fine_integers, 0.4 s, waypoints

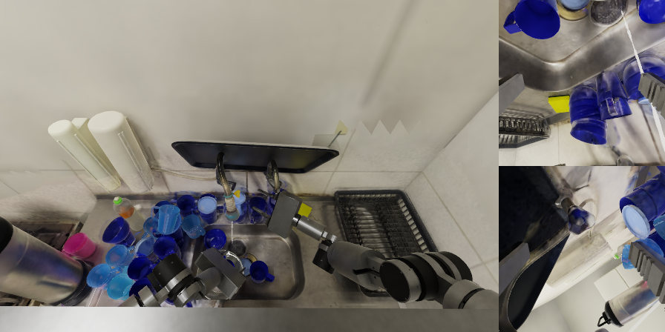R 519 -35 375, 57 82 -10, -53 27 -80, 67. L 333 50 270, 52 -30 -80, 63 77 12, 78. Base. Camera 81 -2 1067, 66 0 -75, 0 -100 0
51948,-3525,37499,-13597,9767,195,6744,33265,5023,27010,8883,23460,-1345,7752,0,0,0

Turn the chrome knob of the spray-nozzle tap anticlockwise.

53075,-1770,37282,-13588,9778,205,6604,33236,5000,27023,8885,23464,-1358,7768,-2,-1,-4
